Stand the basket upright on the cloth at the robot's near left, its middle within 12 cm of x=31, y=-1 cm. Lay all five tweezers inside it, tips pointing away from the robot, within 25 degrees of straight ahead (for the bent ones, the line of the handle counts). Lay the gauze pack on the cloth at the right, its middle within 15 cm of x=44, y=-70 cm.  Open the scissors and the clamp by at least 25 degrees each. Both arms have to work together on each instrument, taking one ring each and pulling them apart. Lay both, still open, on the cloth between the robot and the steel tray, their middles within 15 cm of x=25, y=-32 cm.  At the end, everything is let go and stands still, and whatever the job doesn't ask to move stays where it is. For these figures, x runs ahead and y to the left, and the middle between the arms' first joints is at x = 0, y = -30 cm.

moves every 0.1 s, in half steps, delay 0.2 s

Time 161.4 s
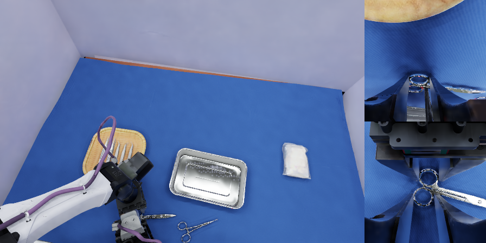C563 R466679260469553579593501536028 L466684268502600494595500532028

R516504482498468496500 L495500527502538504500
R519502484498468496500 L494500529502540504500
R520502486498468496500 L494500532505540504500
R522502487500468494500 L494500532505542504500
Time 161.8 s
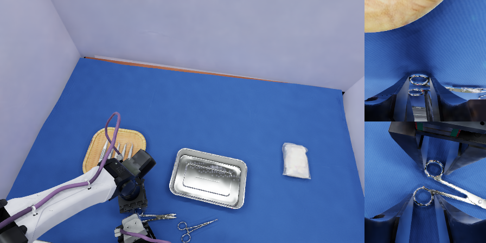C563 R467679257457553573587502549028 L467684269502600492598500519028

R523502488501468496500 L493500533505542504500
R521502494502478494500 L491500529506534505500
R520502498502486494500 L489500522506526505500
R517502502502496494500 L487500518506518505500
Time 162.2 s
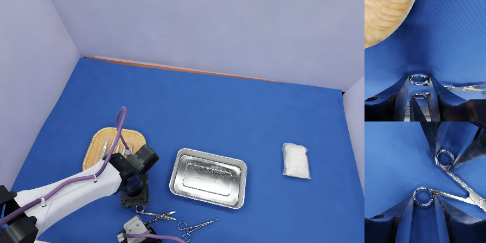C563 R468679255448553567580503560028 L468684271501600491600499507028

R519504503501498493500 L487500515506514505500
R519504503501500493500 L487500515505512507500
R519504503501500493500 L487500515505512507500
R519504503501500493500 L488500514505512507500
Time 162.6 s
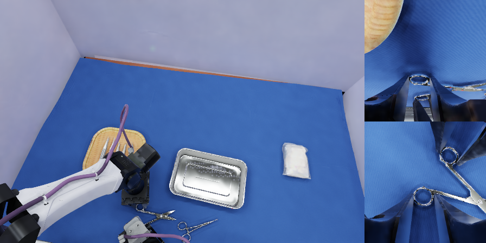C563 R468679255447553566578502562028 L468684272502600492600499504028

R520504504501500493500 L487500512505512507500
R520502504501500493500 L487498512505512507500
R520500504501500493500 L487496510505510507500
R519498506501500493500 L487496510505508507500
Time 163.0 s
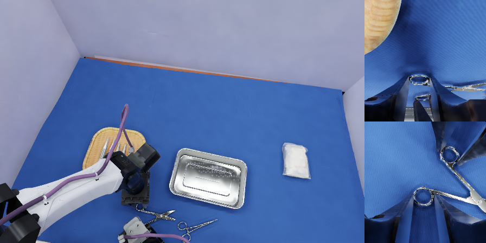C563 R468679255446553565578502562028 L468684272502600492600498503028

R520500504500502494500 L485496508503506508500
R519498506 L486496507503506508500
R519498506 L486496507502506507500
R519498506 L486496507502506507500
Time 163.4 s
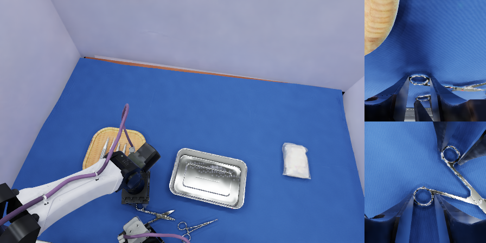C563 R468679255446554565578502563028 L468684272502600493600498502028

R519498506 L488496508503506505500
R518498507504504495500 L488496508503504505500
R515498507504504495500 L488496505502502507500
R512498508505504497500 L486496501501502508500
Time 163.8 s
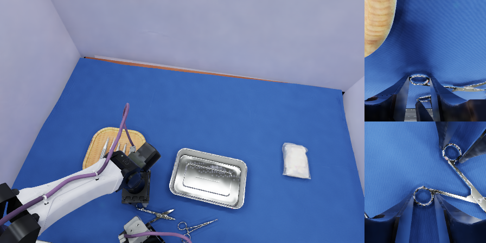C563 R469679255446555564577503564028 L468684273502600494600497500028

R509498508505504497500 L487496497499500507500
R506498508504504498500 L487498494498500506500
R505498507504504498500 L488498490496498505500
R503498508504504498500 L489498488496498505500
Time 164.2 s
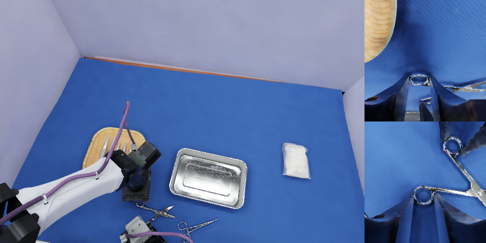C563 R470679255446555564577502564028 L468684275501600497600499499028

R505498507504504498500 L489498488495498503500
R505498507504504498500 L490498487495500503500
R505498507 L492498488495500503500
R505498507 L493498486
R505498507 L493498486
R505498507 L493498486
R505498507504490498500 L493498486495486503500
R505498507504476498500 L492498485495472503500
R503498505504476498500 L493500486496474502500
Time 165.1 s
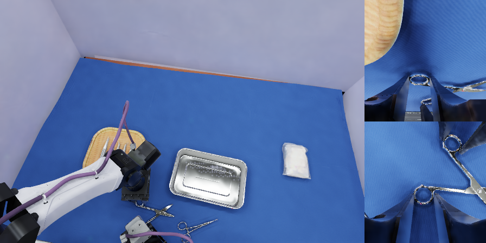C563 R470679255446555564577502564027 L467684275500600497600500500028

R499498507503480500500 L495500488497480500500
R492498503502488501524 L496500486496490499522
R492500501500490500524 L497500485496494499522
R489498498499492502519 L506500490497496495519
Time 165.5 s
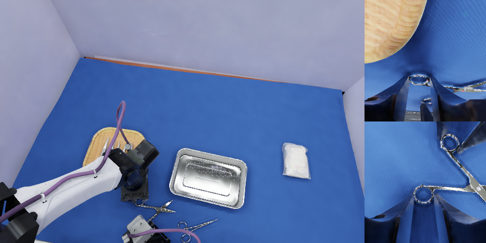C563 R472679256443555561573499569031 L466684275497600496599503510031

R477500483496488505500 L529500506503496484500
R476500482495488506500 L535500509506496481500
R476500482495488506500 L535500512504496483500
R476500482495488506500 L534500513506496484500
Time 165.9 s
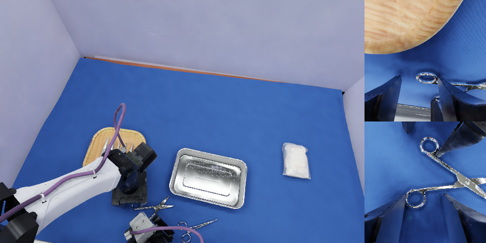C563 R474679258445555563574497567051 L462684272492599492599508510050

R476482482495488506500 L529482515506496487500
R477466483495488506500 L522462514506498490500
R482440484495490506500 L521444510505498494500
R485412487496492507500 L522432511505498494500
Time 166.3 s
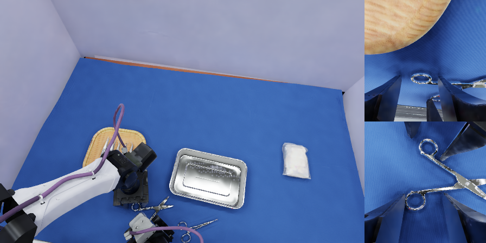C563 R474679258445555562573496568051 L464684272497600493599504511050

R499408486498504511500 L544440498503494497500
R508404488503516518500 L559456480501492498500
R526428485503524521500 L574474466499488502500
R541454480504532520500 L581484464499486502500
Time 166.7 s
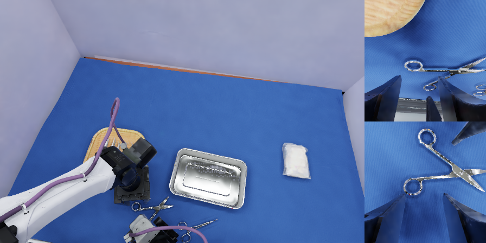C563 R479672255447560561572494569051 L470676272500600495599501513050

R556476477503536518500 L581492470499482502500
R557480480503538518500 L583498471499480504500
R554474483505540522500 L584500469499478504496
R551470486505540525500 L584500469500478503500
